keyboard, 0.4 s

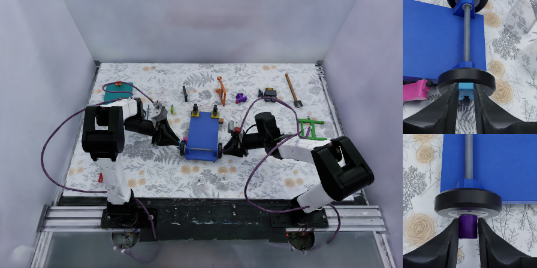R 87 871 437, -91 40 8, 9 2 100, 17. L -102 846 465, 97 19 -15, -9 -27 -96, 13. Camera 937, -1 86 50, 100 1 0

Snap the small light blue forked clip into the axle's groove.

R> x17 L> d5 w1 x13
